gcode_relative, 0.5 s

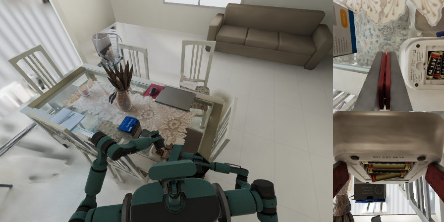R 410 19 52, 41 79 -44, -89 46 0, 71. L 477 103 158, 40 15 -91, -45 -83 -33, 0. Camera -90 20 1130, 65 -4 -76, -10 -99 -3

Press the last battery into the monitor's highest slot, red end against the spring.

T1 G91 G1 X0.0 Y0.0 Z0.0 A0.0 B0.0 C0.0 S70.9
T2 G91 G1 X-37.2 Y-51.5 Z-79.0 A0.0 B0.0 C-0.1 S0.0
